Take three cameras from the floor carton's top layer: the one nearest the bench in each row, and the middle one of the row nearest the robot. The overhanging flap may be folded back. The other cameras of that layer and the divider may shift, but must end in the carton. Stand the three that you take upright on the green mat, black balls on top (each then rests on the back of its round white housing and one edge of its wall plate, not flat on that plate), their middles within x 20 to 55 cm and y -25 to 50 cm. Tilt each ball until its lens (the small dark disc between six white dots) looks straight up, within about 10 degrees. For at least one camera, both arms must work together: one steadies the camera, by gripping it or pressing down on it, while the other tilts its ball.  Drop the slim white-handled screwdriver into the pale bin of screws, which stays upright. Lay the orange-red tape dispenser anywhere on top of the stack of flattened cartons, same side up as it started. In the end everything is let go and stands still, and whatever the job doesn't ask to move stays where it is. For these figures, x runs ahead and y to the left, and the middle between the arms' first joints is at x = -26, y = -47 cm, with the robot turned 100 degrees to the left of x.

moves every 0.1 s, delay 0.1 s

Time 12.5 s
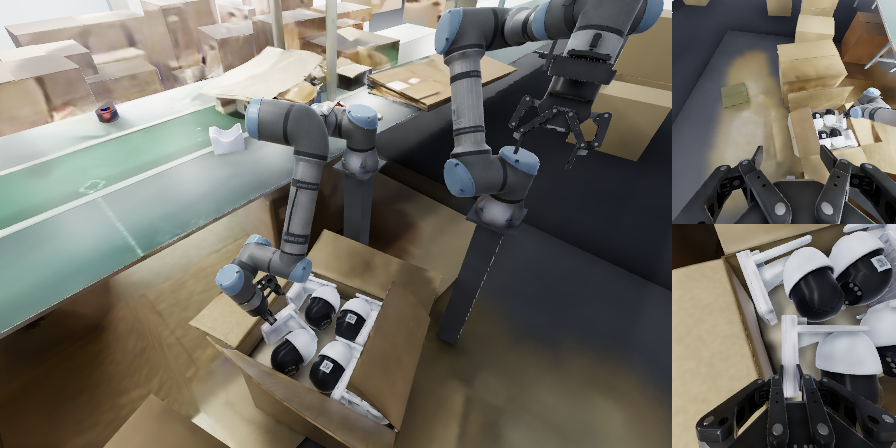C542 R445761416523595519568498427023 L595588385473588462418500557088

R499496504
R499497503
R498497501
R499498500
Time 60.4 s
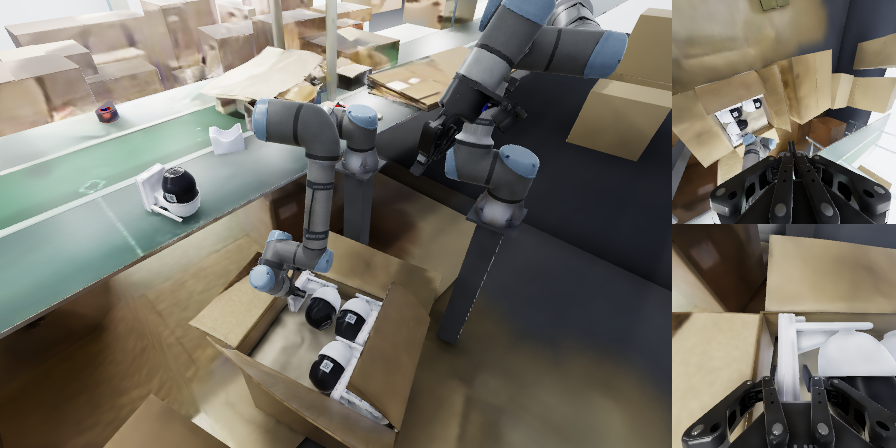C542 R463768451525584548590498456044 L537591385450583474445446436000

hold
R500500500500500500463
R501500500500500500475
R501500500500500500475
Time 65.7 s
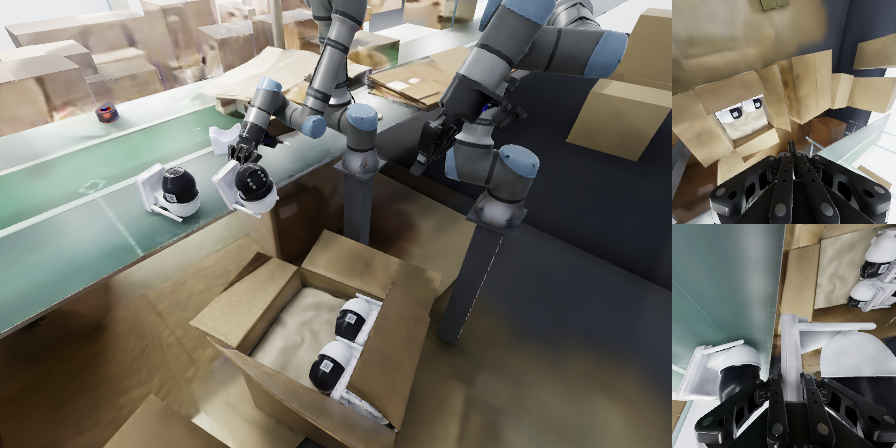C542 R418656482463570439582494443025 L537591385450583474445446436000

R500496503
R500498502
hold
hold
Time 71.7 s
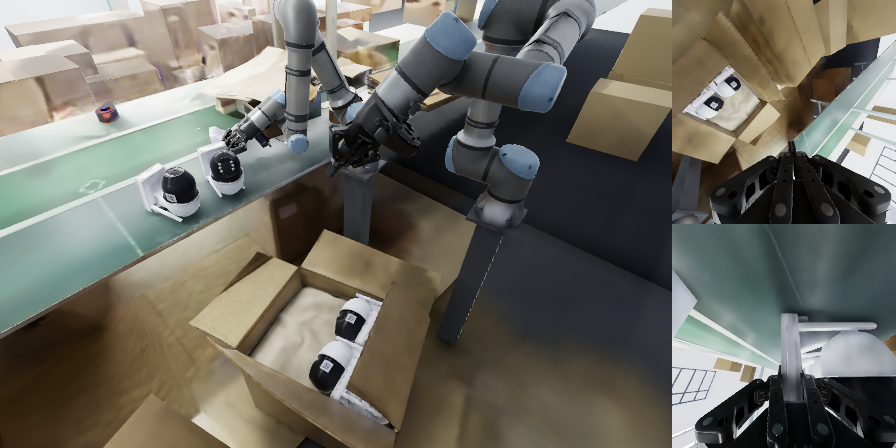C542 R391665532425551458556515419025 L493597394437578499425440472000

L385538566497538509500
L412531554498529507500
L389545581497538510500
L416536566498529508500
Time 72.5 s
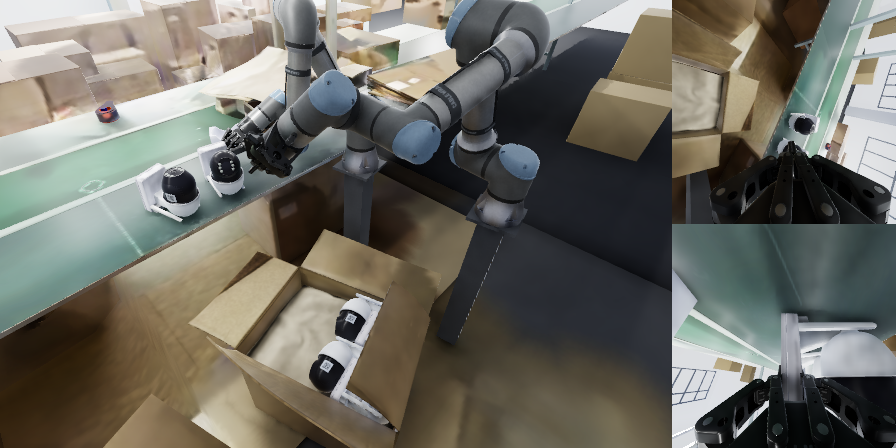C542 R391665532425551458556515419025 L445616428437569534432429517000

L425559609499533511500
L445546585499525508500
L441559608500530510500
L457545583500522508500
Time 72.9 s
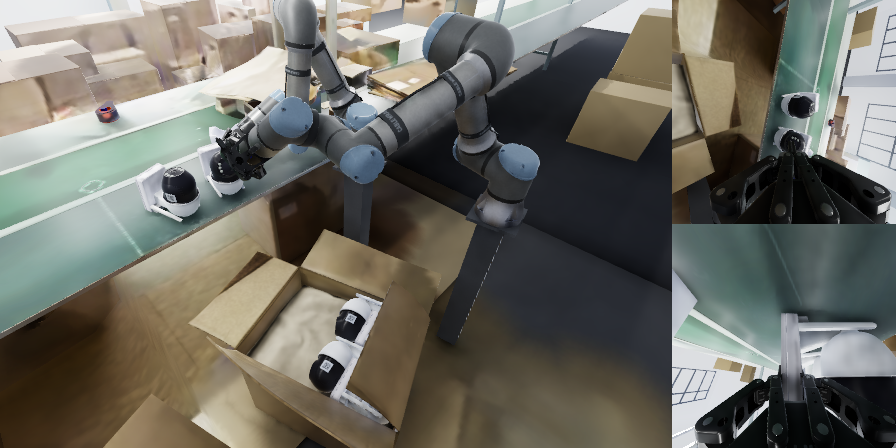C542 R391665532425551458556515419025 L430627449441566547442425531000

L457555600501526510500
L461558607501526510500
L471547586501521508500
L476545582501519508500
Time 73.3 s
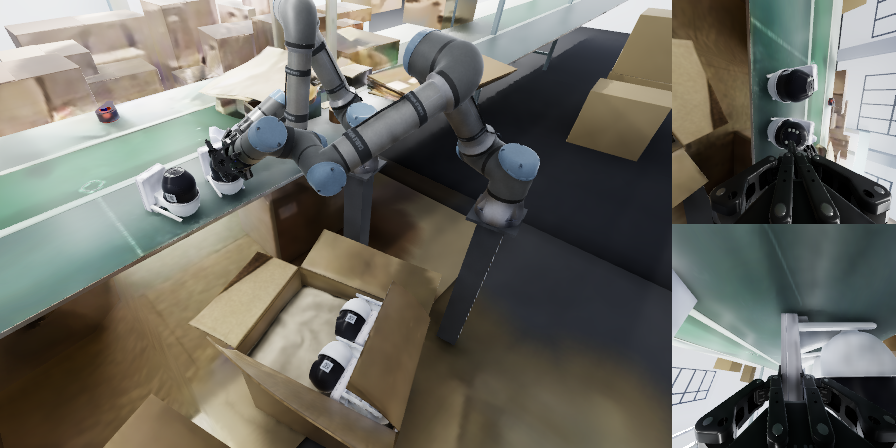C542 R391665532425551458556515419025 L420639471447561559455421542000

L484535563501515506500
L489524544501510504500
L493515528500506503500
L496508516500503501500
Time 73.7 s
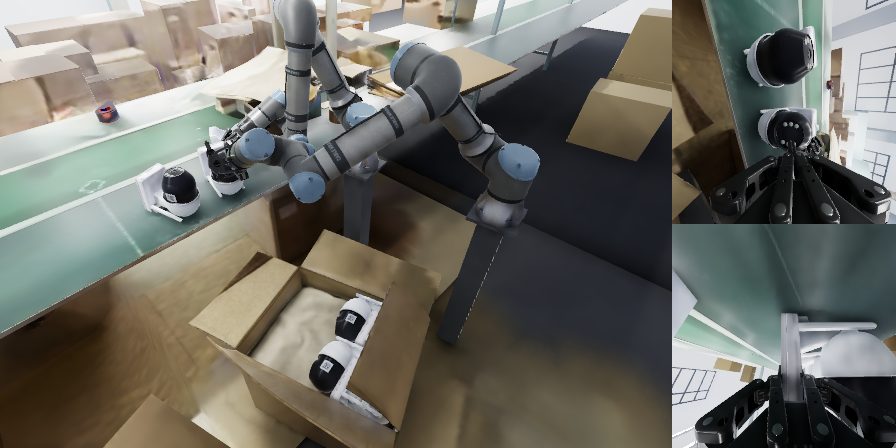C542 R391665532425551458556515419025 L415648488453558566465418546000

L498504508
L499503504
L500502502
hold
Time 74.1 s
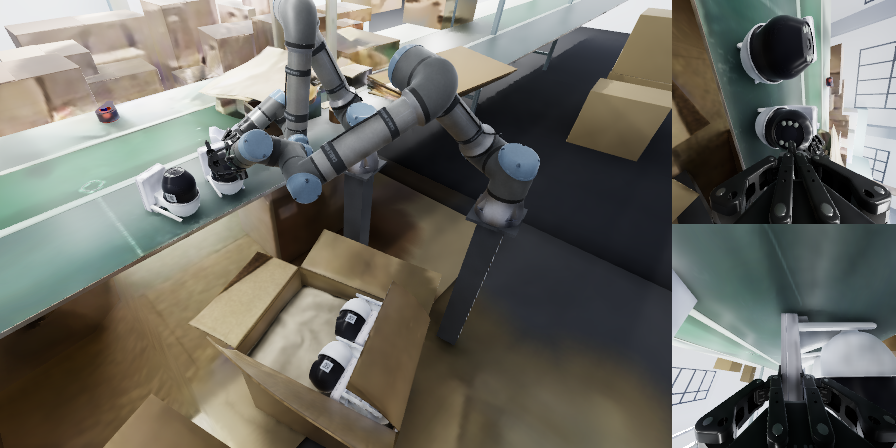C542 R391665532425551458556515419025 L415649490453558567467418547000

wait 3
L495500503
L490501507
L485501510
L483500512
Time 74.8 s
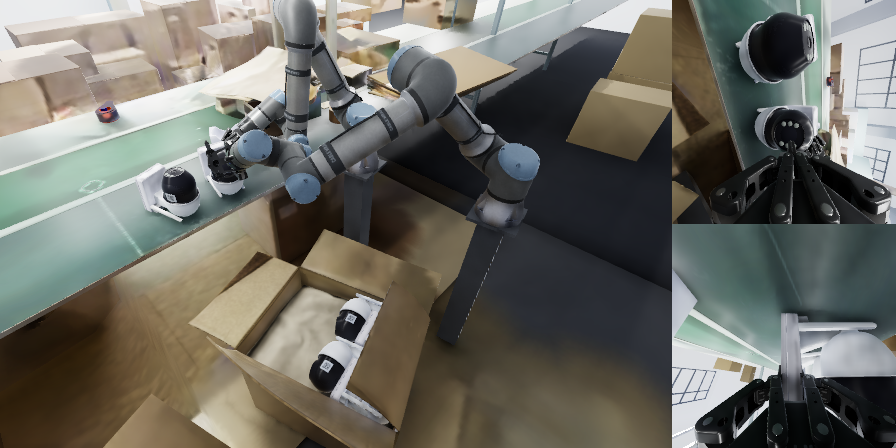C542 R391665532425551458556515419025 L413650492453558567467418547000

L483499514
L483498515
L487498513
L489497513
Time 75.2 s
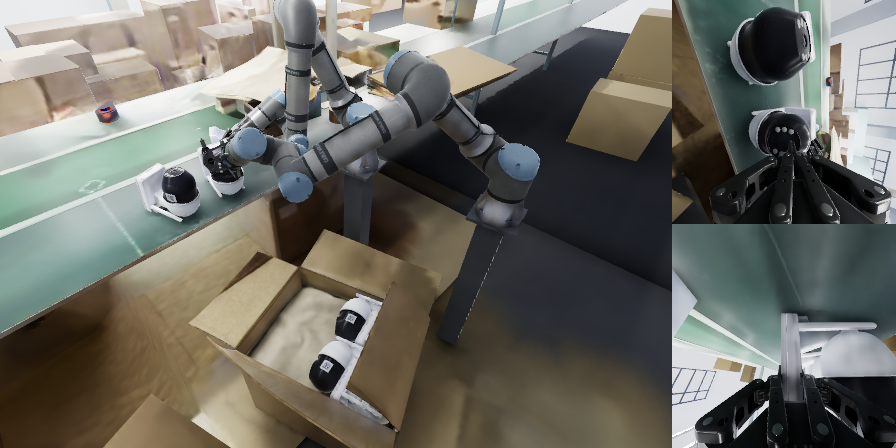C542 R391665532425551458556515419025 L410650495453558567467418547000

L492496512
L493496513
L494497513
L495498513
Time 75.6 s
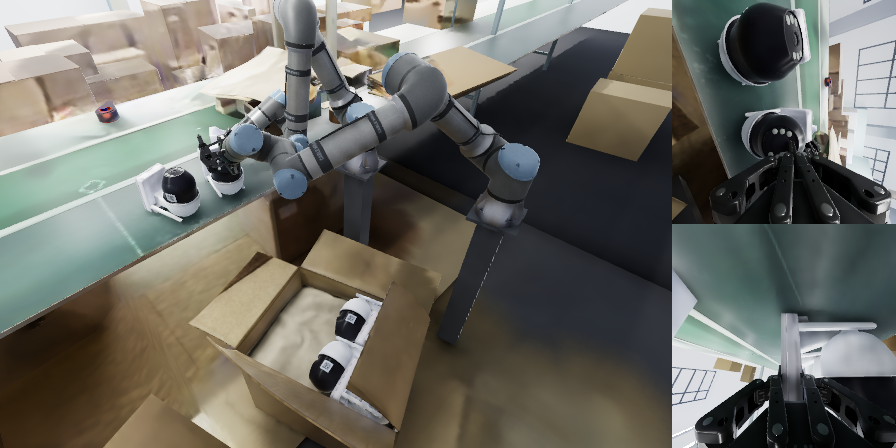C542 R391665532425551458556515419025 L407648497453557567467418547000

L495499514
L495501514
L495502514
L495504513
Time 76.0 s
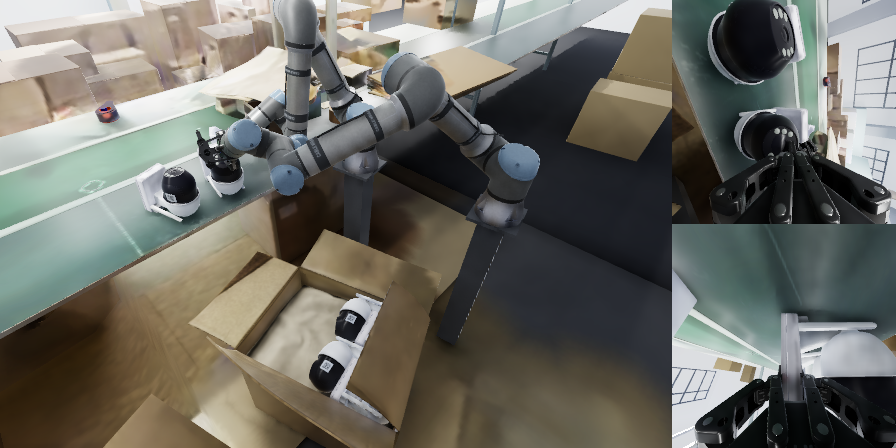C542 R391665532425551458556515419025 L406646500453557567468418547000

L495505513
L495506512
L495507511
L495508510
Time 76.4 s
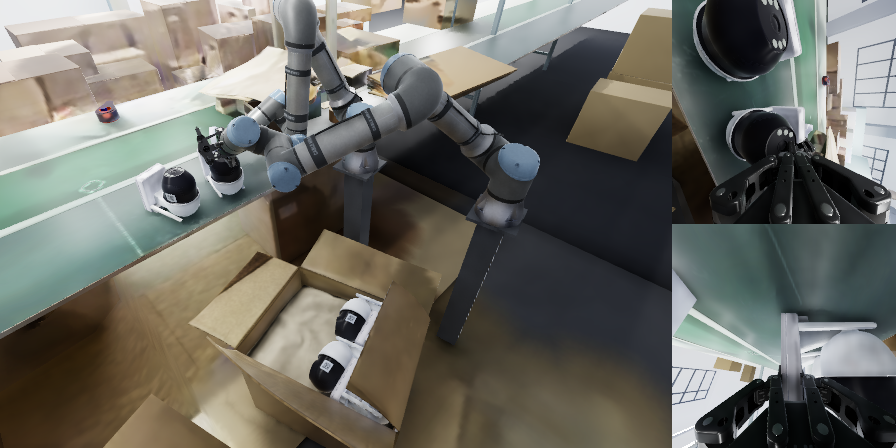C542 R391665531425551458556515419025 L405646504453557568468418547000

L495508509
L496508506
L496508505
L497508505
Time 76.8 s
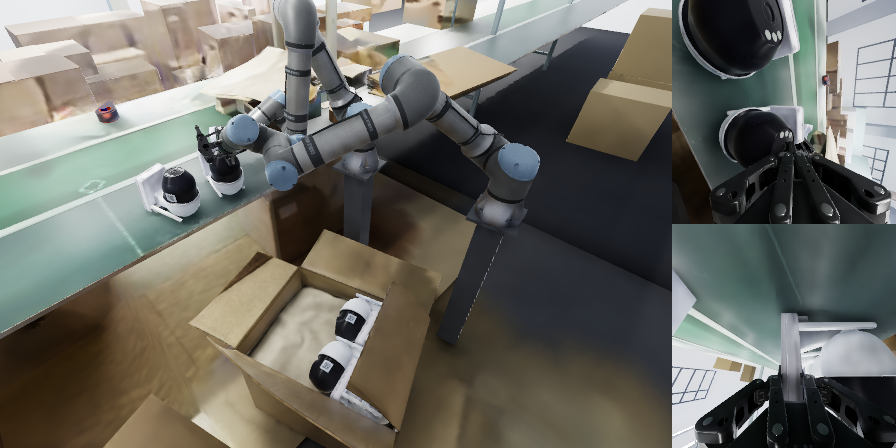C542 R391665531425551458556515419025 L404646507453557568468418547000

L497508504
L498508502
L499508500
L500507499
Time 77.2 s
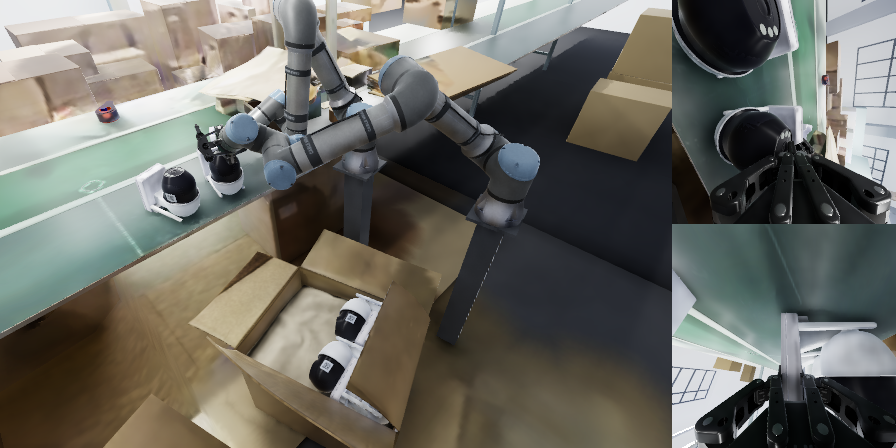C542 R391665531425551458556515419025 L403646508453557568468418547000

L500507498
L500500498
L500494498
L500490497
L500490498
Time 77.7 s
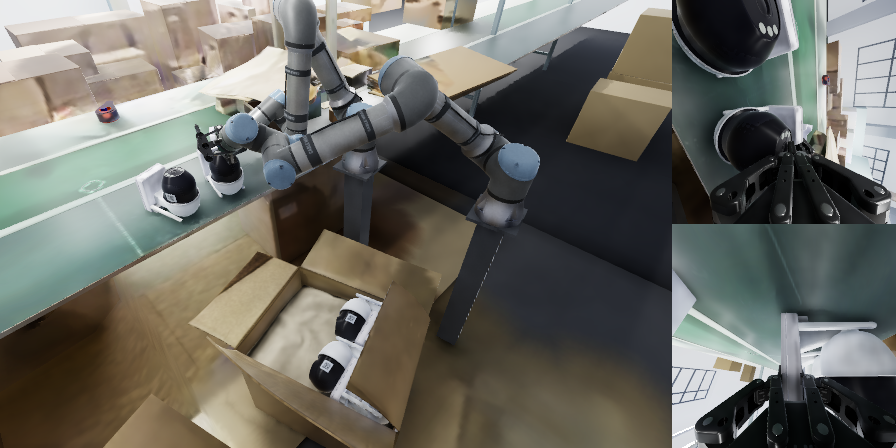C542 R391665531425551458556515419025 L403646509453557567467418547000

L500490498
L500491498
L500492498
L500494499
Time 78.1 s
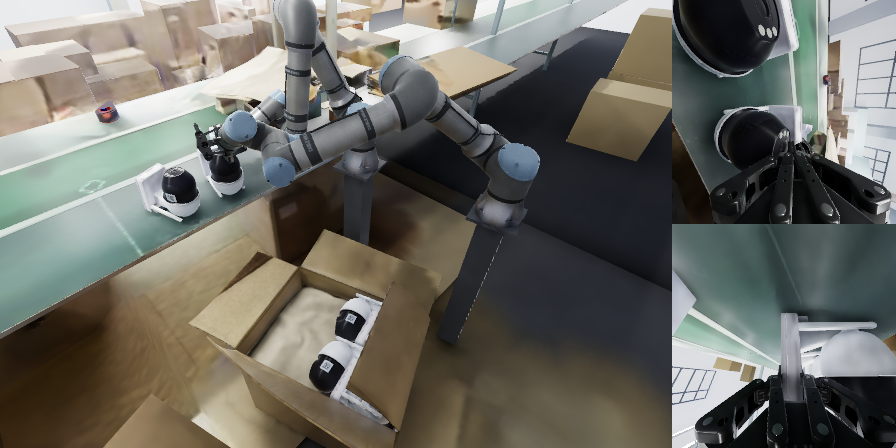C542 R391665531425551458556515419025 L403645508454558567467418547000

L500495499
L500497499
hold
hold
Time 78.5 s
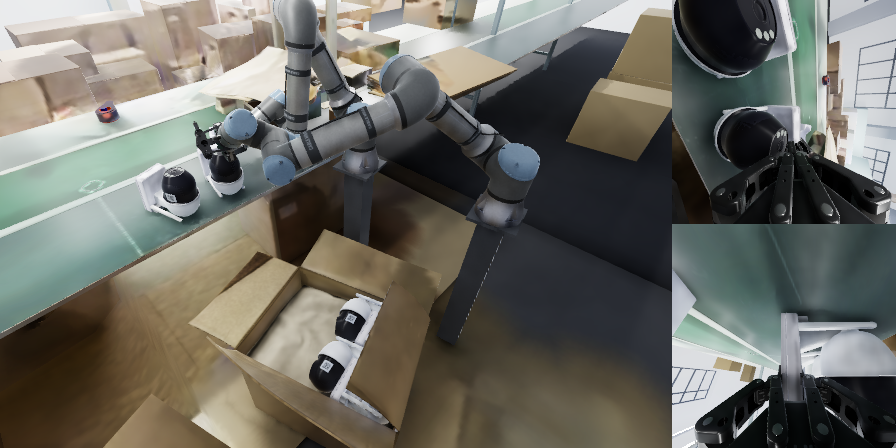C542 R391665531425551458556515419025 L403644508453558567467418547000

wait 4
L502501495
L504501490
L504501489
L505500486
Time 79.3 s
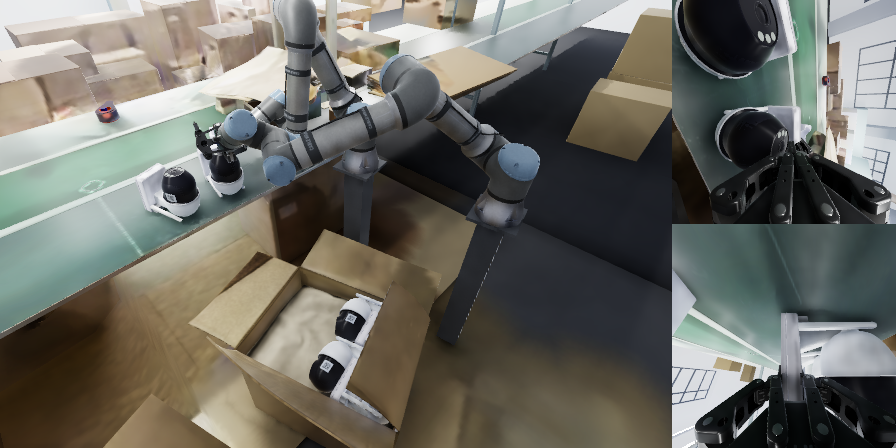C542 R391665531425551458556515419025 L403644507453558567467418547000

L505500485
L505500485
L504503489
L502505492
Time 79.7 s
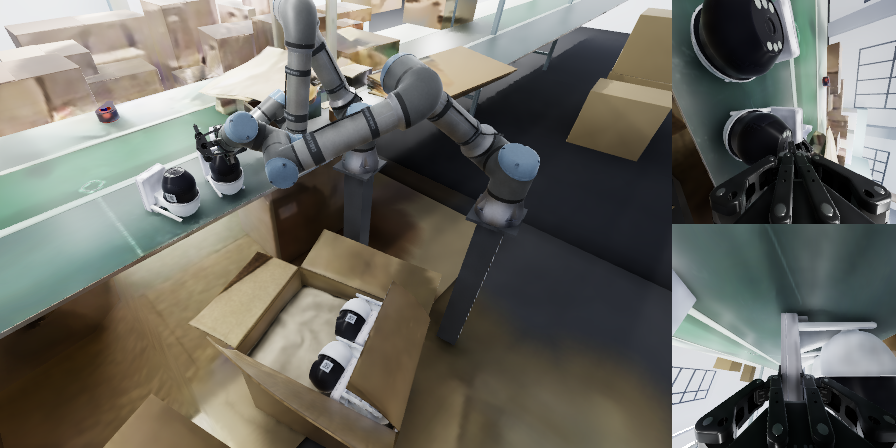C542 R391665531425551458556515419025 L404644504453558567467418547000

L501508496
L501510498
L500509499
L500508500
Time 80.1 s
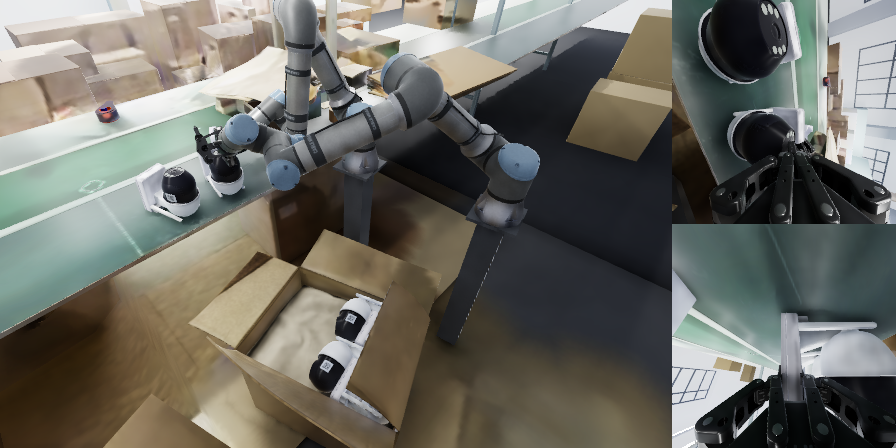C542 R391665531425551458556515419025 L404645502453558567467418547000

L500507500
L501506499
L501506498
L502507496
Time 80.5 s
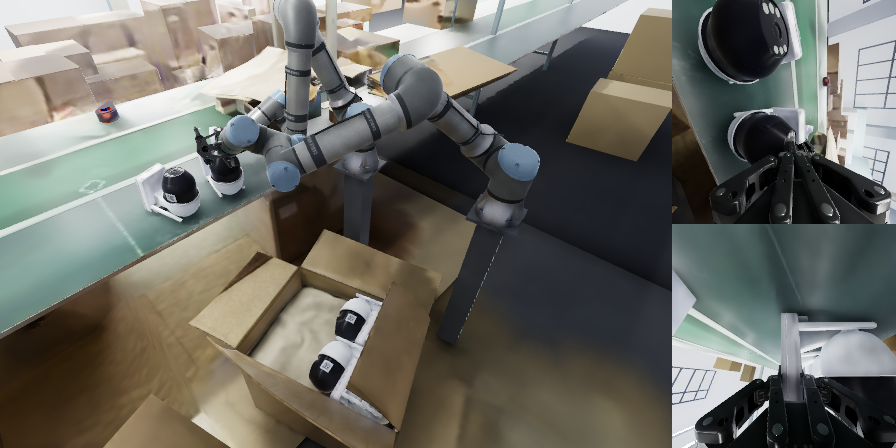C542 R391665531425551458556515419025 L404645502453557567467418547000

L502507495
L502507496
L502506497
L501505499
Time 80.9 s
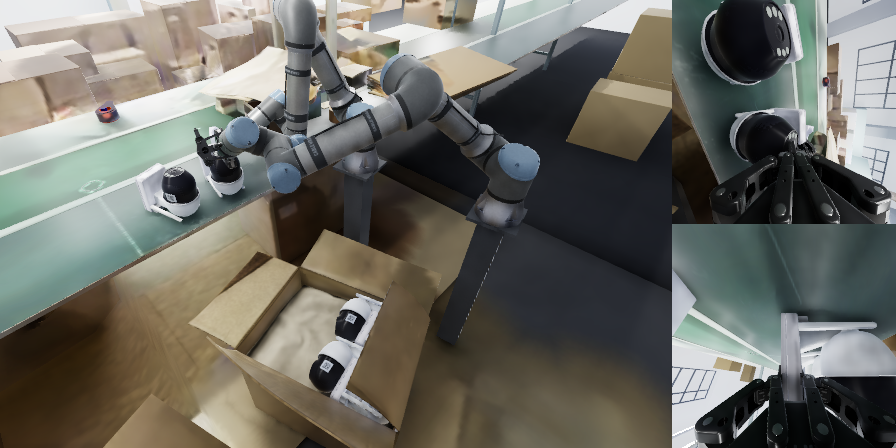C542 R391665531425551458556515419025 L405646501453557567468418547000

L501504500
L501498501
L501492501
L501486501
L501486501
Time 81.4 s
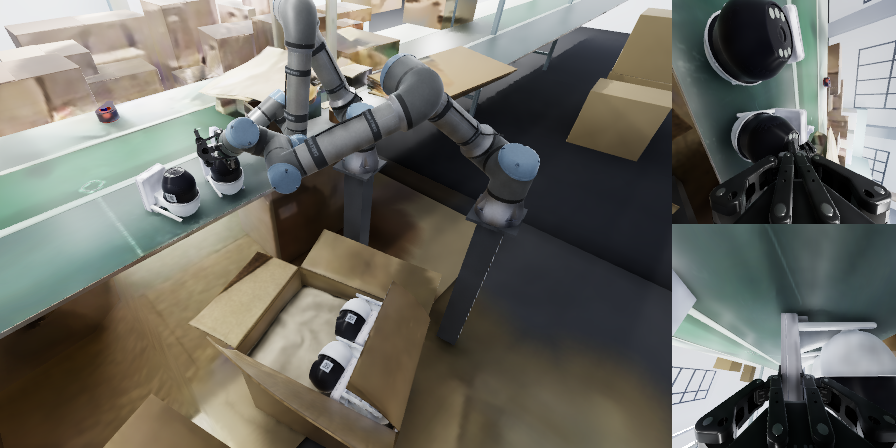C542 R391665531425551458556515419025 L405646501453558567467418547000

L500487501
L500490501
L500493501
L500495501
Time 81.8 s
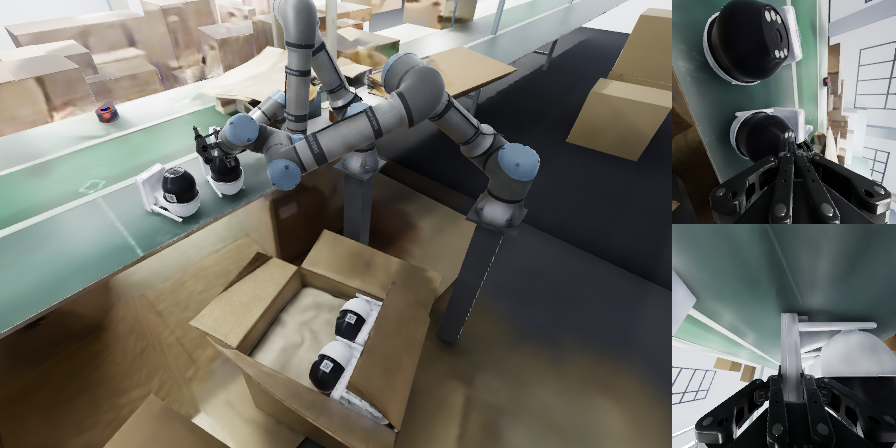C542 R391665531425551458556515419025 L405644501454558567466418547000

L500495501
L500496501
L500497501
hold
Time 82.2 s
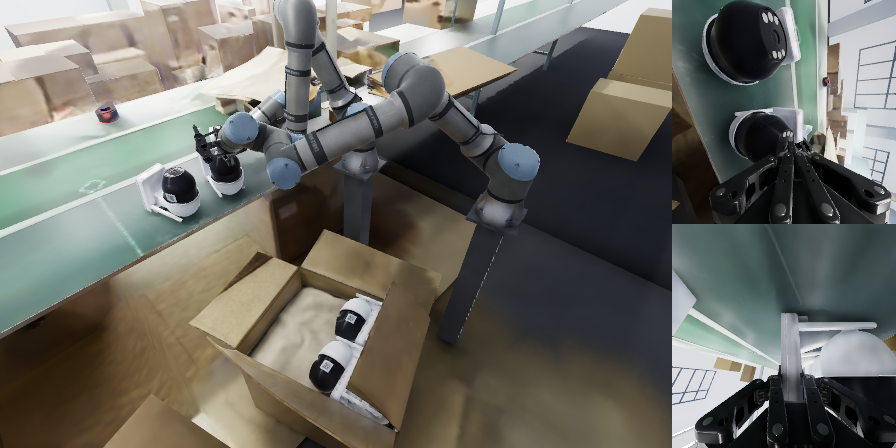C542 R391665531425551458556515419025 L405643501453558567467418547000

hold
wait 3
L504500495499500499500
L518497483496497497500
L539493466491494493500
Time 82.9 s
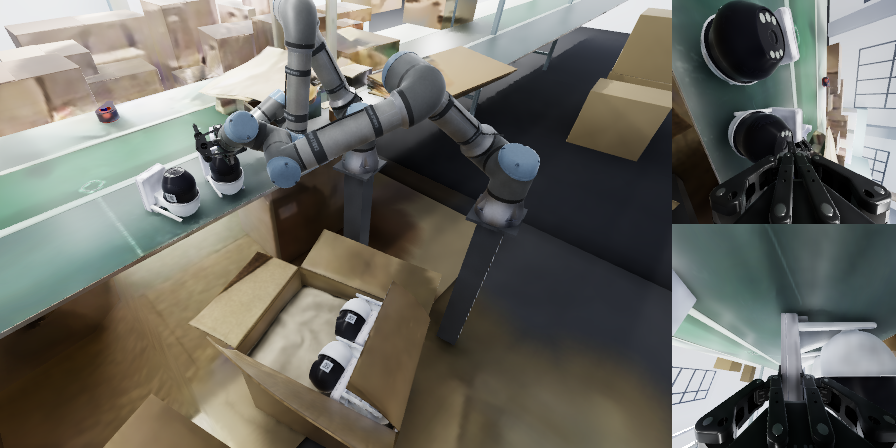C542 R391665531425551458556515419025 L405642501453558567467418547000

L567491448486490489500
L597491435482488485500
L624495429479487481500
L605498444483489484500
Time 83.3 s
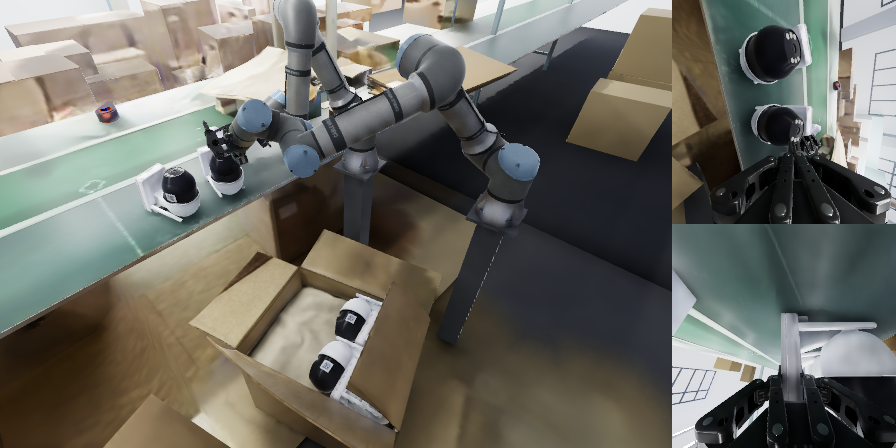C542 R391665531425551458556515419025 L422640488454570555455428554000

L618503447483490483500
L622507454484491483500
L597508465487493487500
L594509470488494488500
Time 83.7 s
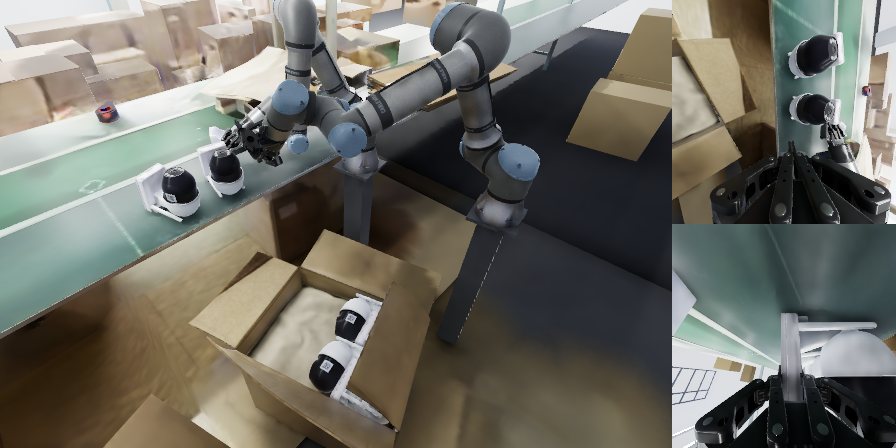C542 R391665531425551458556515419025 L449640476461583541442444559000

L575509478491495490500
L553508485494497493500
L534506491496498496500
L519504495498499498500
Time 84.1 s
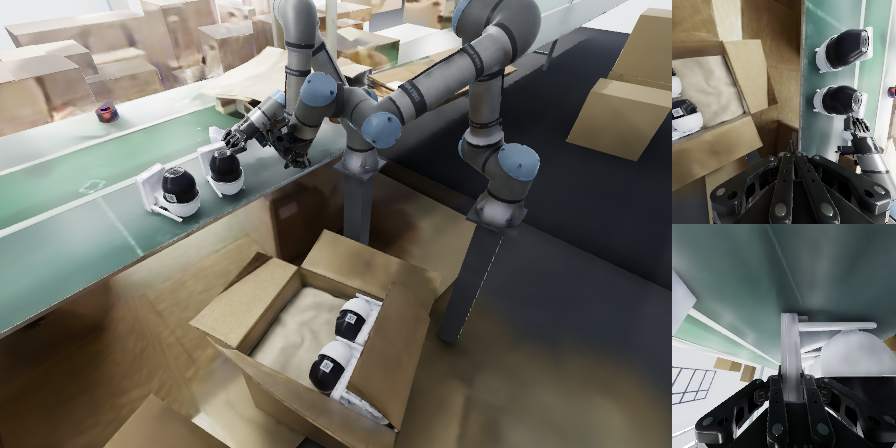C542 R391665531425551458556515419025 L465641471465588534437452560000

L510503497
L505502498
L502501498
hold
